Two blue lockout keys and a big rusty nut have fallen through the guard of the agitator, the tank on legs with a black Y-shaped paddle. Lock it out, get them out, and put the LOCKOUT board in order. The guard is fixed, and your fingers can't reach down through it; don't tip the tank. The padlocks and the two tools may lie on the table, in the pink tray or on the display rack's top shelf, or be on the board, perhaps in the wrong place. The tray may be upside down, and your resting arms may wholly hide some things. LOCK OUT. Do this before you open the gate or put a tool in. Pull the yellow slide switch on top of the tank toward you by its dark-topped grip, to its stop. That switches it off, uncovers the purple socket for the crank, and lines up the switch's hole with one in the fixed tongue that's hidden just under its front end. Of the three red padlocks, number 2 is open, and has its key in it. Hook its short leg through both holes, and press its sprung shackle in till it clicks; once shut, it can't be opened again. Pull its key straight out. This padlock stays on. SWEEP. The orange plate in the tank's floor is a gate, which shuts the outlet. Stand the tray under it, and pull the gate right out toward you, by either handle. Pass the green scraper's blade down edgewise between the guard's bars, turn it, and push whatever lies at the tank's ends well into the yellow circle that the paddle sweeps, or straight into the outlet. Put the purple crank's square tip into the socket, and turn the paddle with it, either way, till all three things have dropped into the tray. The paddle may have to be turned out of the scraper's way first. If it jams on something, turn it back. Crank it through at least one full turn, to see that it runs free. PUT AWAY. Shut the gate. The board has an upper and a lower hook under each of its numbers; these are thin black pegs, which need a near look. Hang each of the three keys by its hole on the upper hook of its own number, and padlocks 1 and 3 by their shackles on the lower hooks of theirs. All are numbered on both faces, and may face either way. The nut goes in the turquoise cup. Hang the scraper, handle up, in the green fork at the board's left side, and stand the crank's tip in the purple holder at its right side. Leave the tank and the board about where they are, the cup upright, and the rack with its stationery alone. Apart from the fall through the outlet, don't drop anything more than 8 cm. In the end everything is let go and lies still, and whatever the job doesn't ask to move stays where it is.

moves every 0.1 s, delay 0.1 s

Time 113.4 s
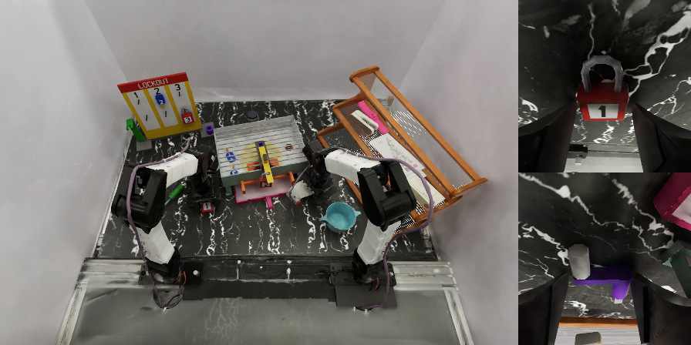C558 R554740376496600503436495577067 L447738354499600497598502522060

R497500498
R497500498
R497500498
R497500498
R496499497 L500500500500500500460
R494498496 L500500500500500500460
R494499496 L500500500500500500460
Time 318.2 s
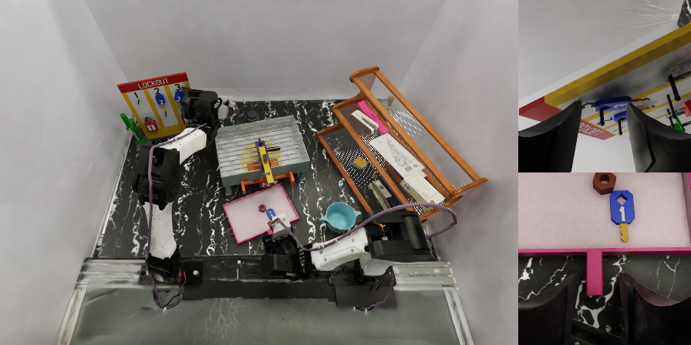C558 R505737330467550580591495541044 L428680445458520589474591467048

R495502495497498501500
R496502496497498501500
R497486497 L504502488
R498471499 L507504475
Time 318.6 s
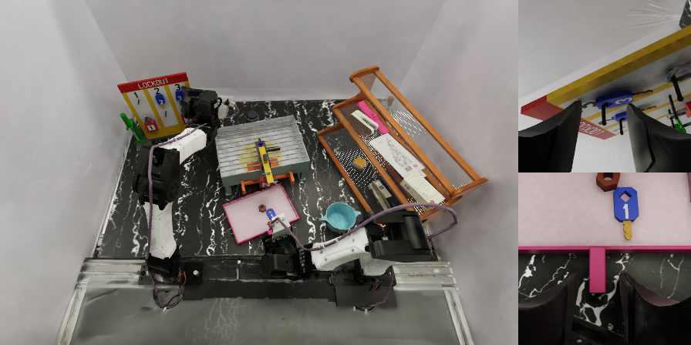C558 R505737329465552578591497542044 L428679445459519589474591468048

R501464502498495497500 L512504466496502501500
R503465505497490493500 L515495460495503501500
R510475511496484487500 L525479465492508500500
R517483516495479482500 L529478468487512501500
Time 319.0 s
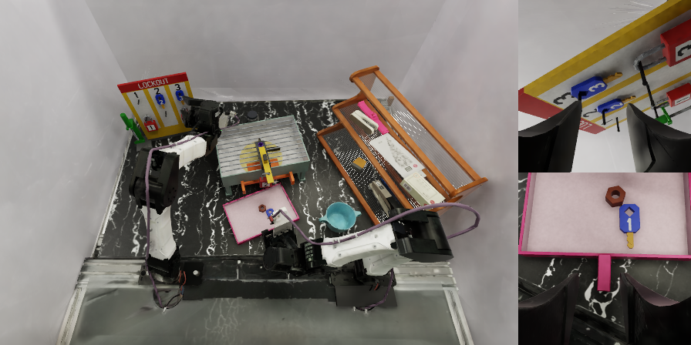C558 R505726330460553574588501547044 L430682437460523589472589464048

R517484518495475480500 L530487465480514502500
R517483517494473479500 L531498461475516503500
R511489509495476482500 L526505466478513502500
R507486508495477484500 L526507463479512502500
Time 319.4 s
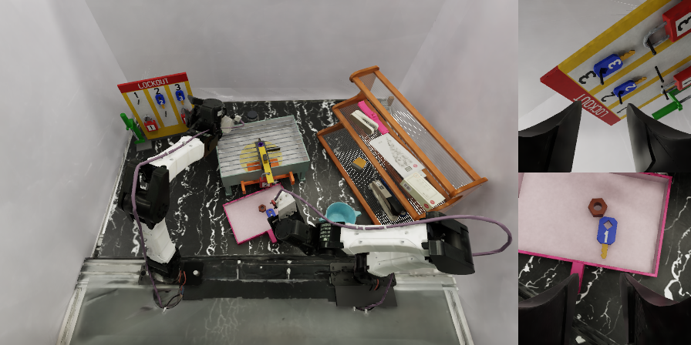C558 R512720337457563564579492561044 L438676429470535589465582455048

R507484509495477486500 L525507459480512502500
R508482512494478487500 L526506456480512502500
R510477517494480489500 L527503451481512501500
R509477514494478490500 L526504448481511501500
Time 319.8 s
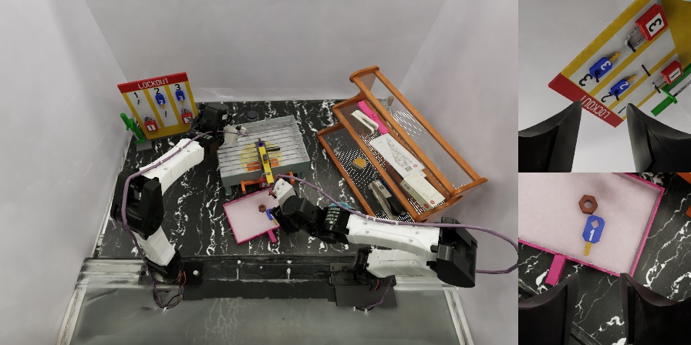C558 R516716342455571554567487573044 L445676420478547585458575448048

R509478513494478490500 L525507446480511502500
R506485508495481491500 L518508456483508502500
R506487508495481491500 L516508456484508502500
R508489510494481490500 L516506455485507502500
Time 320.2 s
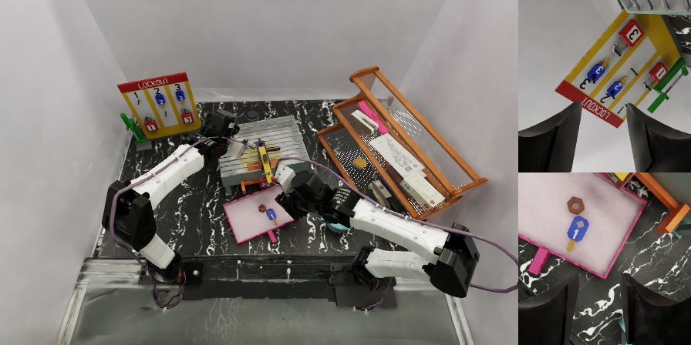C558 R519710347453576545555485582044 L452678409485559580452566442048

R511485516493481490500 L520504449484508501500
R508486513495485492500 L517501456487507501500
R507487511494483493500 L516500456487507501500
R509489510494482492500 L514502454486506501500
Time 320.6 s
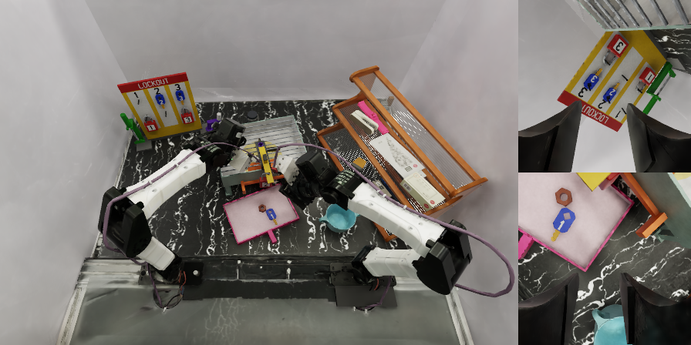C558 R524706353455581537545484588044 L459679399490566574447559440048

R511486515493481491500 L517504449484507502500
R510488514494485493500 L514503456486506501500
R510491511494484493500 L512503455486506502500
R511493510493483493500 L511505453486506502500
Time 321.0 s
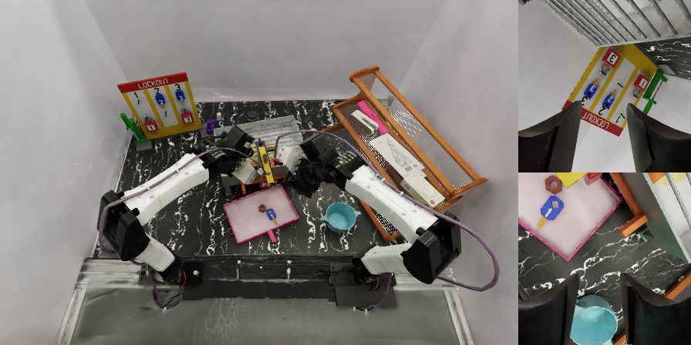C558 R528702358457586529532485593044 L465680389494574567442552438048

R514491515492482492500 L515506447484507502500
R510492513493485494500 L511504455487506502500
R511495511493484494500 L510505456486506502500
R513498509492483493500 L510507455485506503500
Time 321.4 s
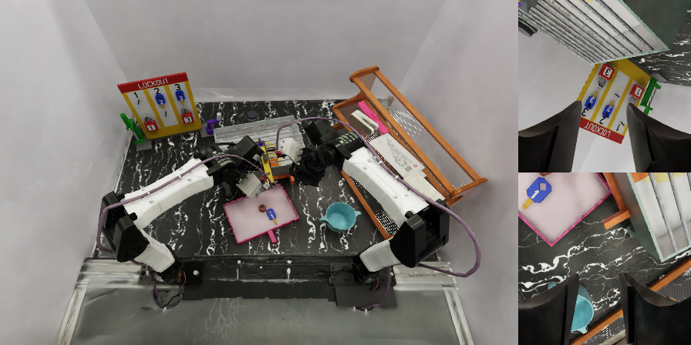C558 R533699365461590521520486597044 L472682379498580560437546437048

R517497514491482492500 L515509450483507504500
R513498511492485494500 L512508457486506504500
R514502509492484494500 L511514458484506505500
R515505507491483494500 L511519458483506506500
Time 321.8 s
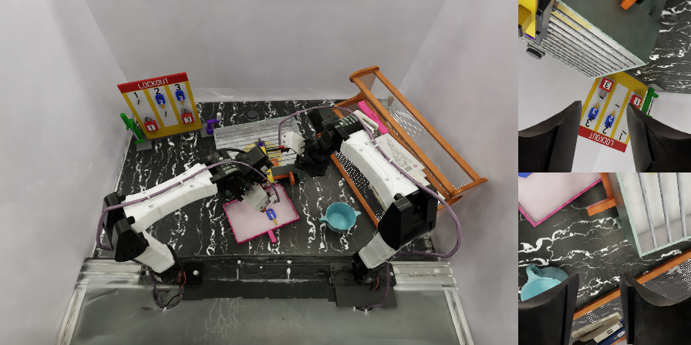C558 R538698371466593513507489599044 L479683369503585552432540439048

R518505512490482493500 L517520455481508507500
R514505510491486495500 L512515462484507506500
R516510508491485494500 L513518464483507506500
R519514507491484493500 L513520465482508507500
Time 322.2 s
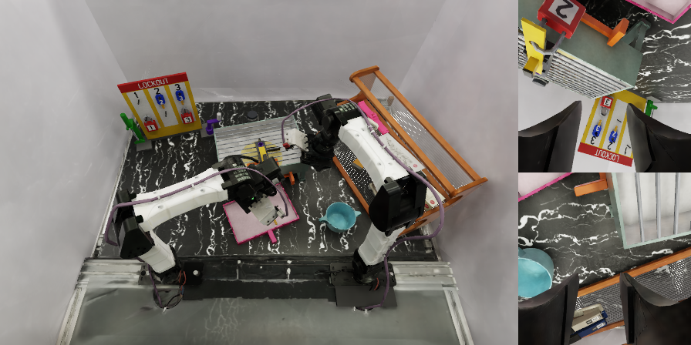C558 R544700377471596505494493600044 L486688360505591542427532440048

R521515510491483492500 L517522464481509507500
R517513508492487494500 L522527466479511507500
R511508501493491496500 L522530469478512507500
R505502495495495498500 L518528474480511507500
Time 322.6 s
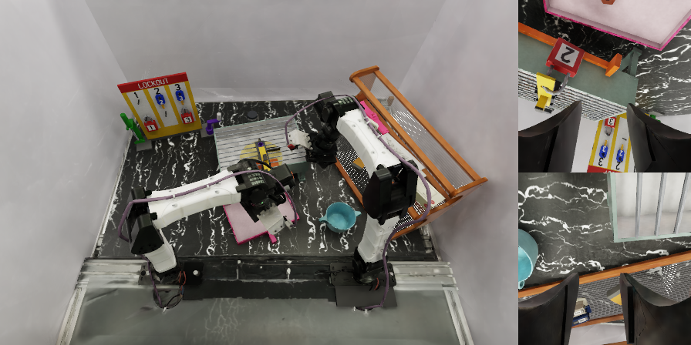C558 R549704381476597497482498598044 L495695355506596528422522442048

R502499494496497499500 L519530481479513507500
R502499495496499499500 L521531486479514507500
R502499495496499499500 L521530491480514506500
R502500496496500499500 L516535494482513506500
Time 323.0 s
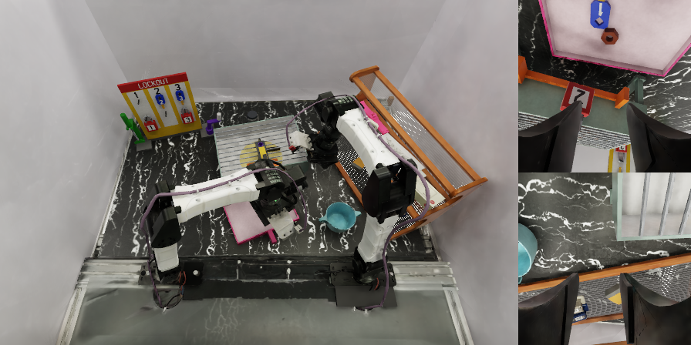C558 R549703380477597496479499598044 L506705353506599513415512448048

R501502496497500499500 L508534496484510506500
R501503497 L504531496486509505500
R501502499 L504523495489507503500
L501519493492506502500
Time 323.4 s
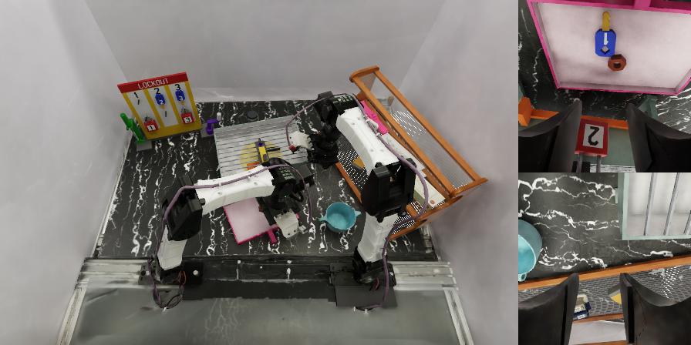C558 R549703379478597493479502598044 L509716355503600503412503453048

L498516491493504502500
L495516490494504503500
L490519488493503505500
L488520487493502506500
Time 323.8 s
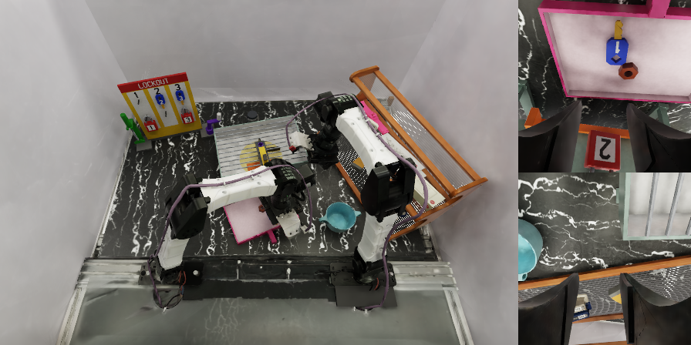C558 R549703379478597493479502598044 L512718356506600503411506455048

L488520487493502506500
L488519488493502505500
L488519488493502505500
L487517488493502506500
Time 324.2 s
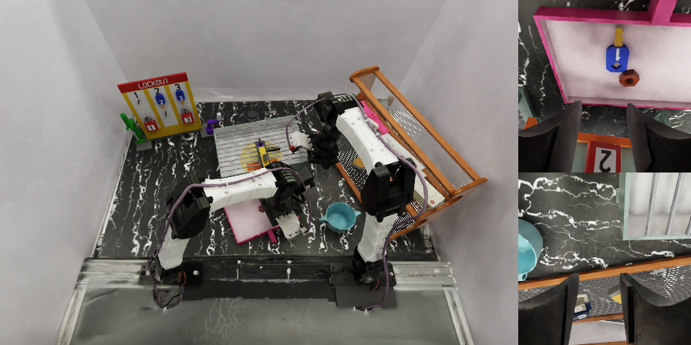C558 R549703379478597493479502598044 L512722356506600502411506455048

L488513488494502506500
L488511487494502506500
L486510487494502506500
L486509486493502506500
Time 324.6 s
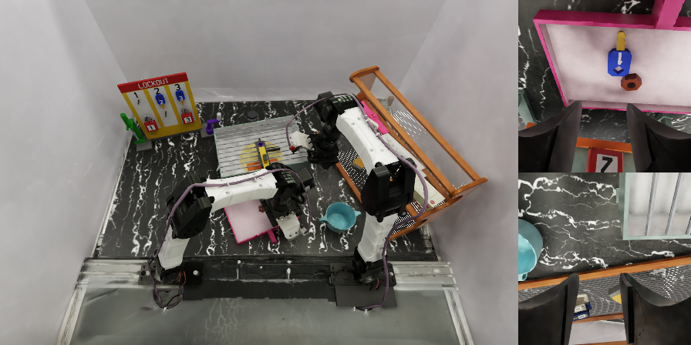C558 R549703379478597493479502598044 L512723356507600502411507455048

L486508486493502507500
L488506488494501506500
L489505490495501505500
L491503492496501504500
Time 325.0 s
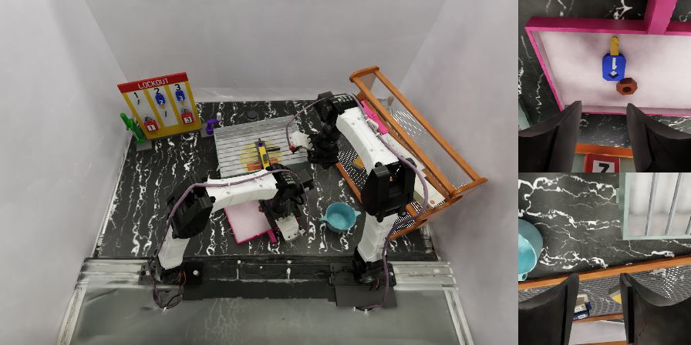C558 R549703379478597493479502598044 L511724354504600499410503456048

L494502495498501503500
L497500498
hold
hold
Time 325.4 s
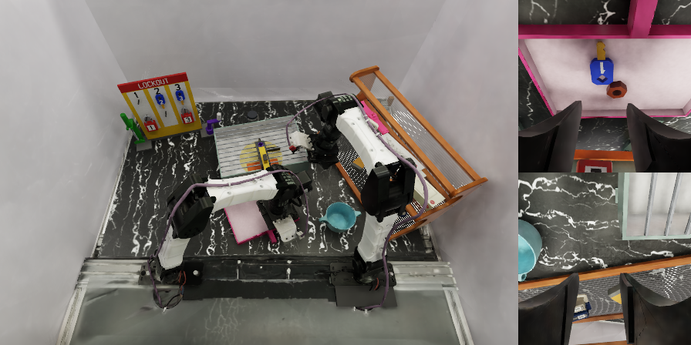C558 R549703380478597494479502598044 L509725353501600496410499456048

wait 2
L502509499
L503517498
L503521498
L506521501
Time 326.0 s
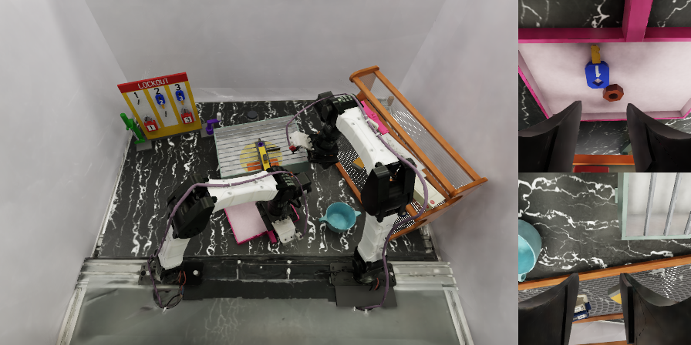C558 R549703380478597494479502598044 L507729352498600495410497456048

L509517502502499496500
L510513503502499496500
L510511502502499496500
L510510502502499496500
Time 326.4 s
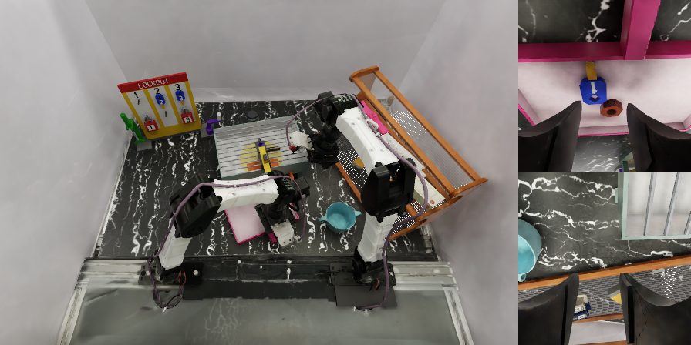C558 R549703380478597494479502598044 L507733352499600495410497456048

L508511501502499497500
L507511501502499497500
L508509501502499497500
L507506501502499497500
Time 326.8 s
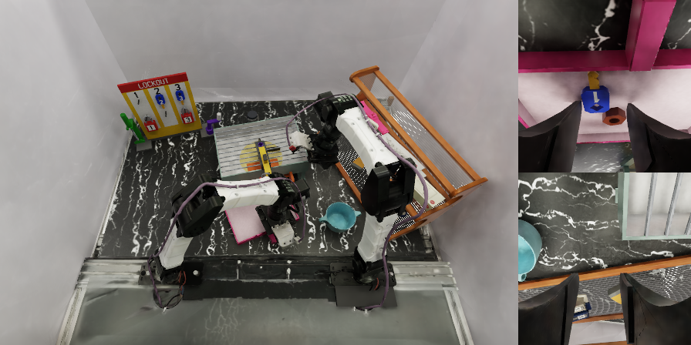C558 R549703380478597493479502598044 L507737352499600495410497456048

L508503501502499497500
L507501501502499497500
L507501501502499497500
L506501500
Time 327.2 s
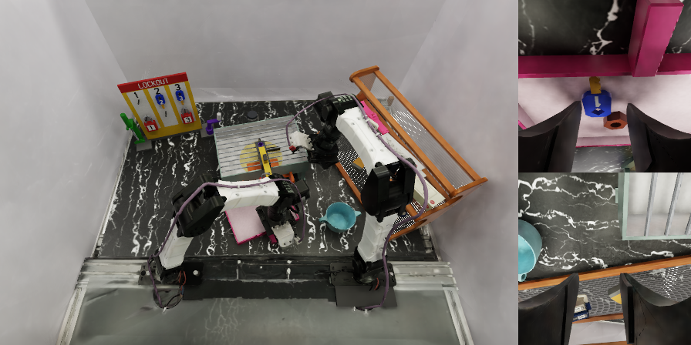C558 R549703380478597493479502598044 L508737353500600496410498456048

L506501500
L505500500
L504500500
L503500500
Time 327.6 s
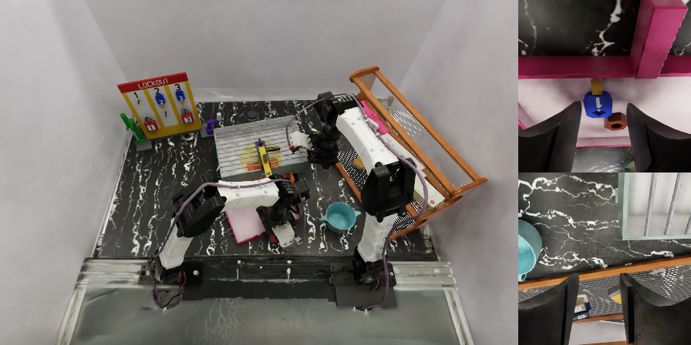C558 R549703380478597493479502598044 L508737353500600497411498455048

L503500500
L503500500
L503500500
L503499500500501499460
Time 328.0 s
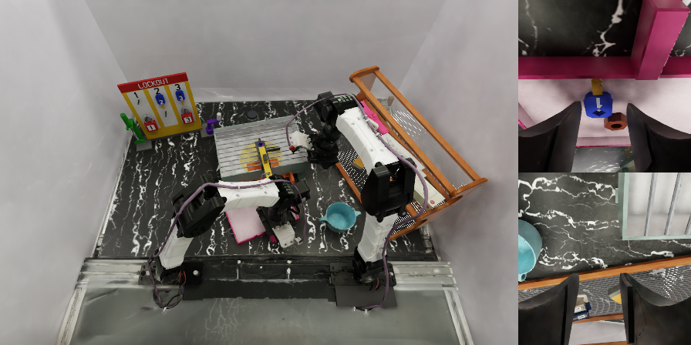C558 R549703380478597493479502598044 L508737353500600497411499455048

L503499500500501499460
L502499500499501499462
L499499499499500501474
L498499499499500501473
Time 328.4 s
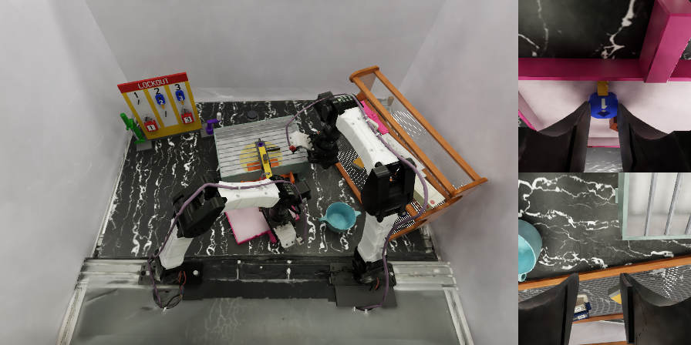C558 R549703380478597493479502598044 L510737353502600498411501455027

L498499499499500501473
L498499499
L498499499
L498499499
L498499499
L498499499
L498499499
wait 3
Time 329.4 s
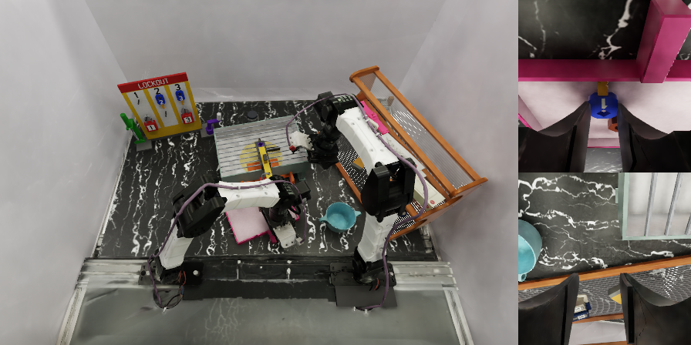C558 R549703380478597493479502598044 L509737352501600497411500455027

hold
L501499502
L501499502
L502499503
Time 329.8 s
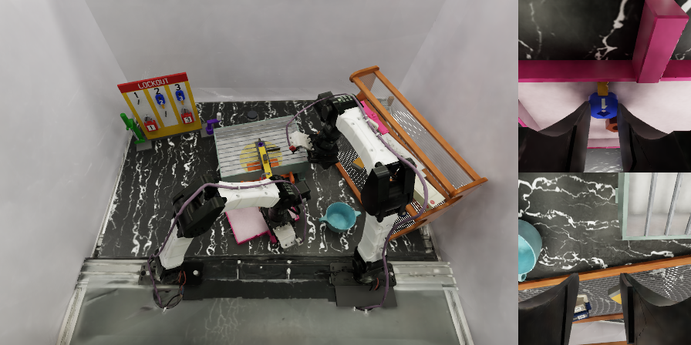C558 R549703380478597493479502598044 L509737352501600496410499455027

L503499503
L503499503
L502500502
L501500502
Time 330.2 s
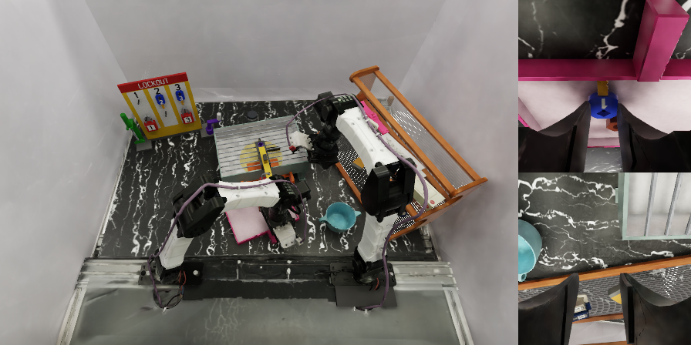C558 R549703380478597493479502598044 L509737352501600496410499455027

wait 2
L501486501
L501471501
L493459500503499499490
L482453498505497499490
L474456496506496499490
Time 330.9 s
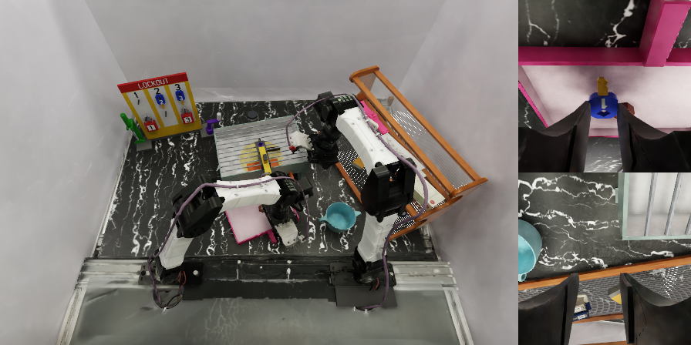C558 R549703380478597493479502598044 L510731353502600497410501455027

L465457497508494499490
L457463497510492499490
L451469497511490500490
L461476498509492500490
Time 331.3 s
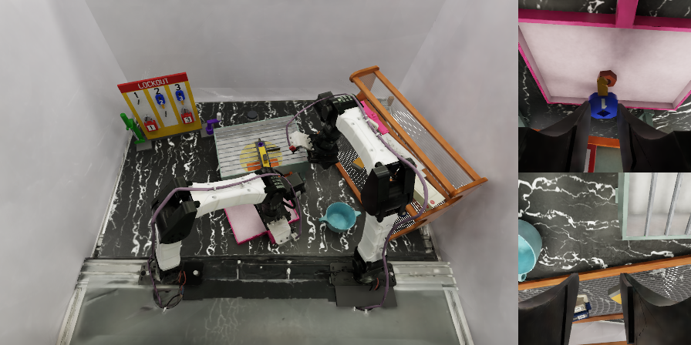C558 R549703380478597493479502598044 L501719351506600505412507453027

R502502490501495499500 L463475504511491499490
R504505480501490498500 L462476508512490499490
R506505471503486498500 L454475510514488499490
R503496479506486499500 L463477509512490498490
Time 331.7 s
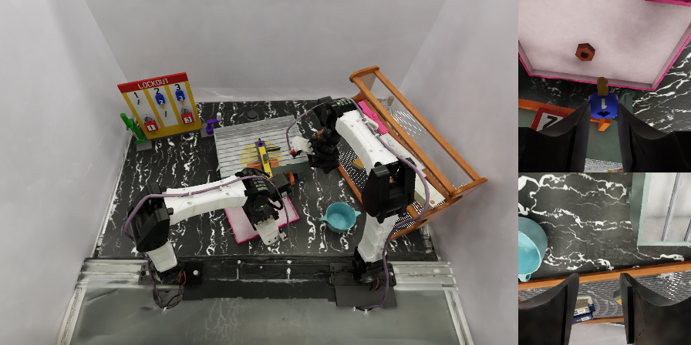C558 R552707374481597488476507597044 L492712352507599514415513449027

R494491480508484500500 L463476513513489497490
R486492479509483500500 L462478516514489498490
R482498471507481498500 L455479519515487498490
R486497476506485499500 L464482515513490499490
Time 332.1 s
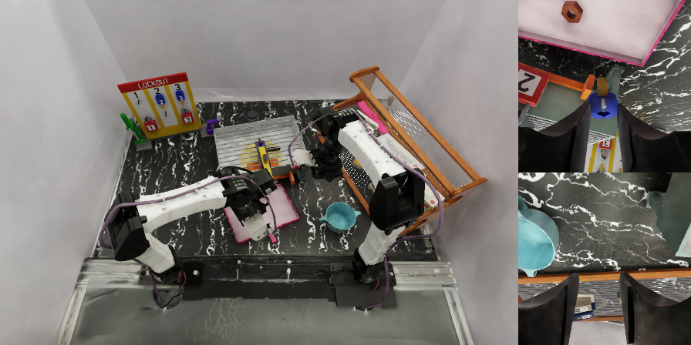C558 R551707366484598489463504593044 L481704355508596525420521444027

R481494478506485499500 L466480519514490497490
R477495478506485499500 L467482522515490497490
R471497472506483498500 L461482527516489497490
R475497476505486499500 L469484523514491498490
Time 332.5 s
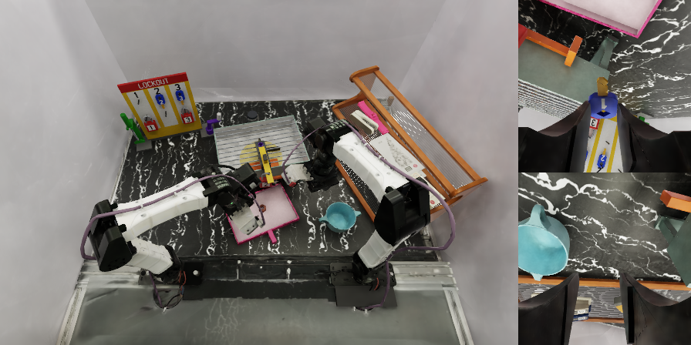C558 R545707359488599490448502586044 L470699360508593536427529439027

R474495479505488499500 L473482526515492497490
R472495482505489499500 L474484529516493497490
R465497477505487498500 L468484534518491497490
R471497481504490499500 L474485528516493497490
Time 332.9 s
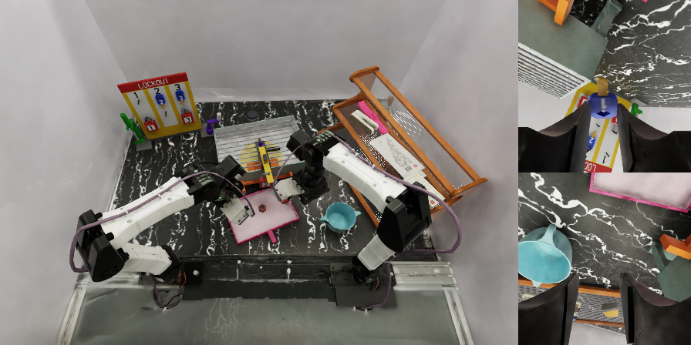C558 R537707352491599492436501577044 L461695366507589545433538436027

R470498484504491499500 L476482530517493497490
R468499488504491498500 L477483533517493496490
R460500487505488498500 L471483538519491496490
R463499490504490499500 L476485532517493497490
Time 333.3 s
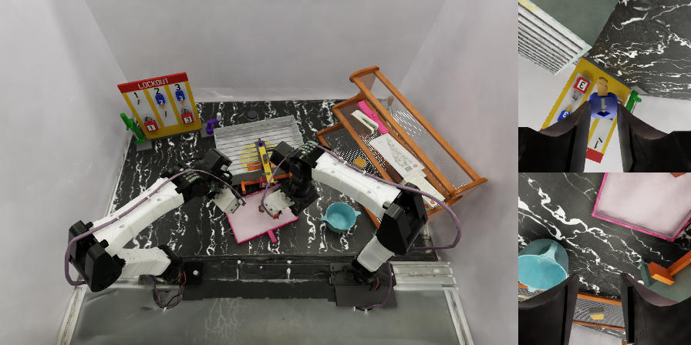C558 R528708346496600492426502568044 L453691374505583555439546436027

R463499497505490499500 L478483533518494497490
R463498502505490499500 L477482535518494496490
R457500504505487499500 L472482540520492496490
R463500501504488499500 L477483533517493496490
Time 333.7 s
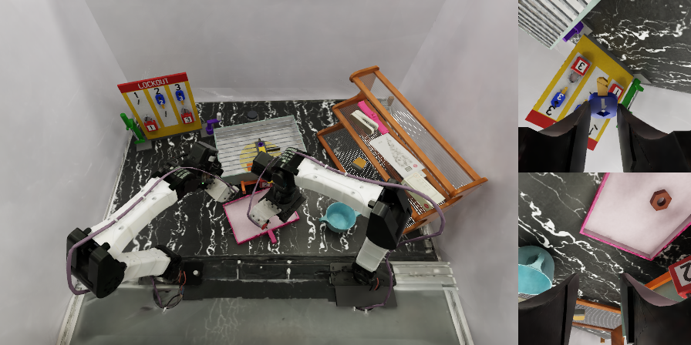C558 R518709346499600495420502560044 L444689382501576565445554437027

R467503506504487499500 L481482533518495495490
R469503514504486499500 L480481535519495495490
R465505520505483499500 L474483539520493494490
R470505515504485499500 L478485532517494495490
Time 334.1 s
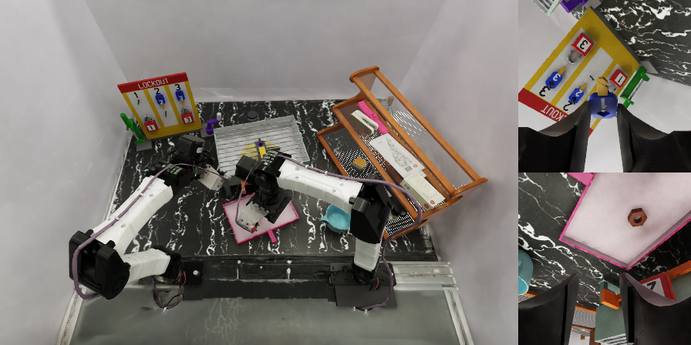C558 R509712349501600497414503551044 L435686390498568573451563440027

R477510513503486499500 L480485534518495495490
R481514512503487500500 L479484535518495495490
R480518516503488500500 L472484538520493495490
R482515514503490501500 L477485532517494496490
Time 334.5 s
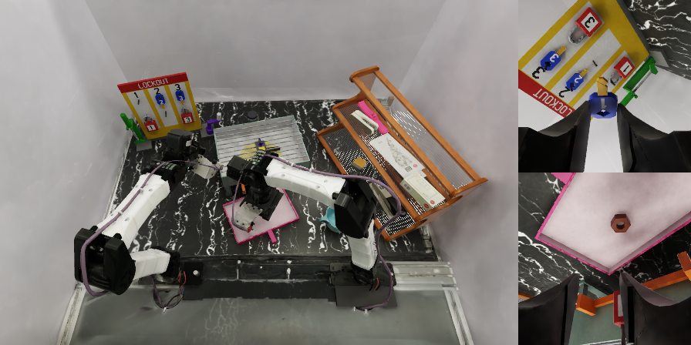C558 R505717353505600498409505542044 L427684399494560580458571443027

R485518511503493501500 L476483530519494496490
R488519507503495503500 L475481530520494496490
R491524504503496503500 L468480533521493495490
R495523502502497501500 L473482527518494496490
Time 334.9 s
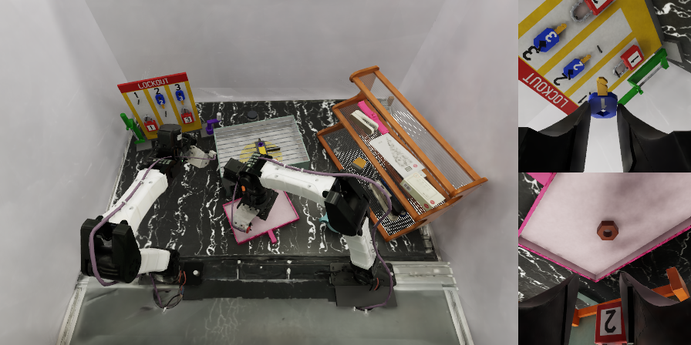C558 R503723355505600499407504538044 L418683406489551585464578448027

R494514502502497501500 L472480526519494496490
R492505504502498502500 L472476525521494497490
R493503502 L465475527522493496490
R496503501 L469478522520494497490
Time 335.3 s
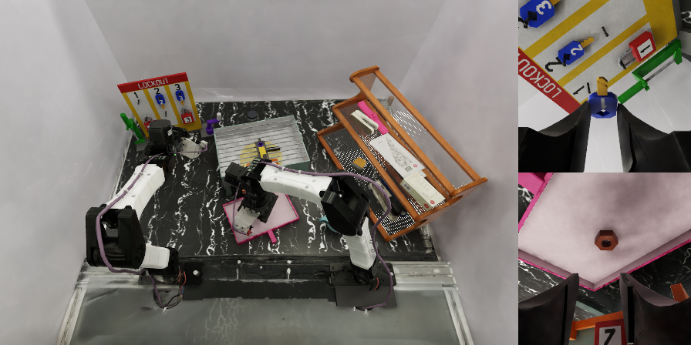C558 R503726355503600501407503537044 L409682412484543589469583454027

R497503500 L473477521519495497490
R497503500 L480474520518496497490
R498502500 L480475520517496497490
R499502500 L481474519516496497490
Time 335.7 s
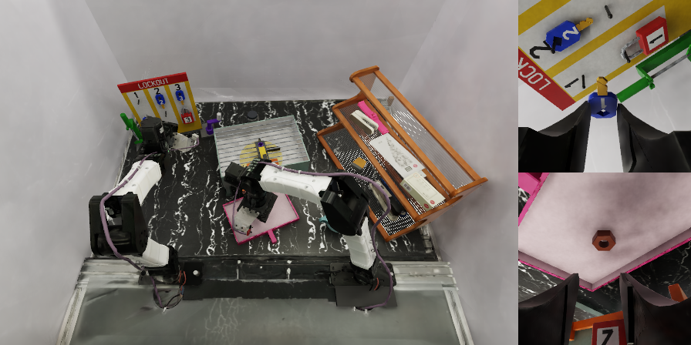C558 R502727356503600501407503537044 L401683417480538590473586458027

L483470516516497497490
L489470516516498498490
L494472515514499498490
L496476515512499498490
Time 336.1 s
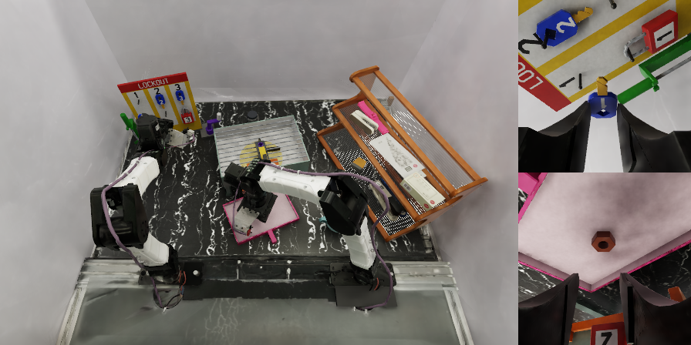C558 R502727356504600501407503536044 L397682420478534591474588461027

L496477515511499498490
L495477514511499498490
L495478514511498498490
L495478511511498498490
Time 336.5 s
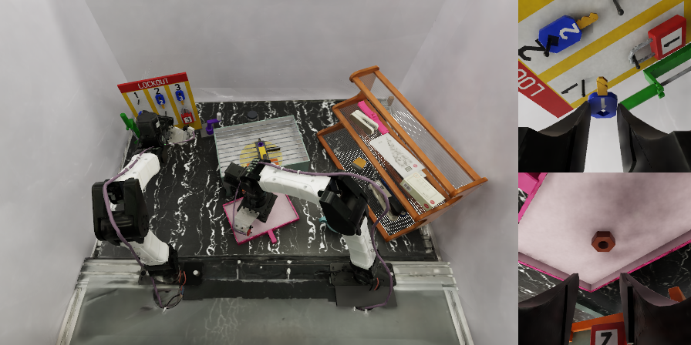C558 R502727356504600501407503536044 L397683423478535591474588460027

L496477508511498498490
L496476505511498498490
L496475505511498498490
L496475505511498498490
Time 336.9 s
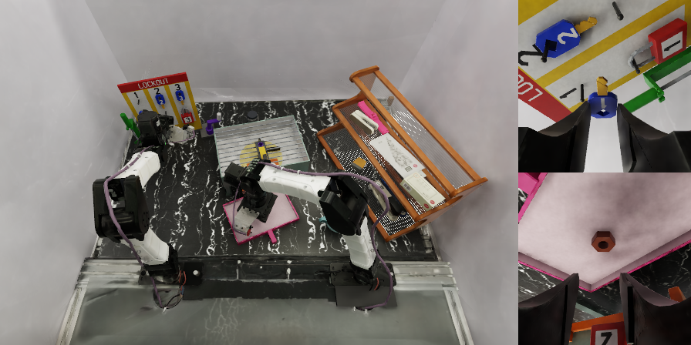C558 R502727356504600501407503536044 L397683424478535591474588460027

L496475505511499498490
L496477504510499499490
L497482503508499499490
L499488502506500500490
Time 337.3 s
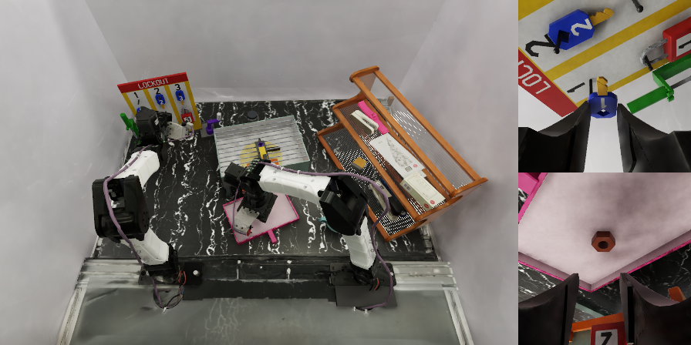C558 R502727356504600501407503536044 L395679425477529593476591466027

L501492501503500500490
L501496500
hold
hold
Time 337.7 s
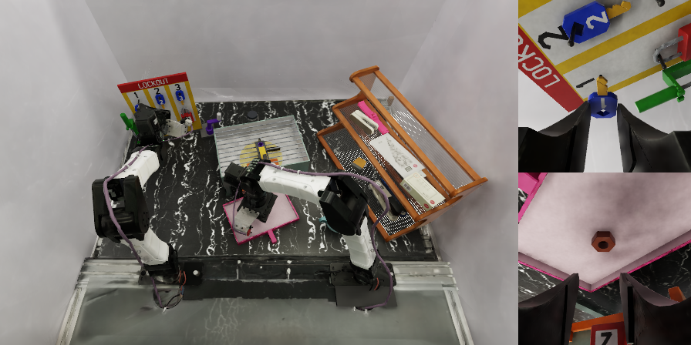C558 R502727356503600501407503536044 L395677426477526594477592469027

hold
R498509497500501500500 L501501502
R496517495500503500500 L500501505
R496521494500503500500 L500501506
R496522495500503500500 L500505507
R497522498500503500500 L500510508
R498520500500503500500 L500512507497500500490
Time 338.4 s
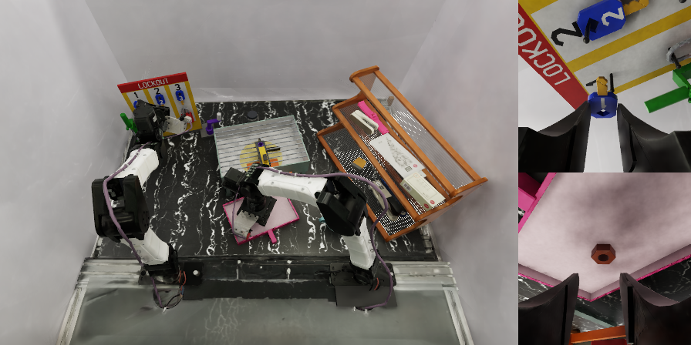C558 R501732354503600501407503537044 L395674427477524594476593471027

R498518500500503500500 L499512506
R498515500 L500510505
R498514500 L499509507
R499513499 L498509509
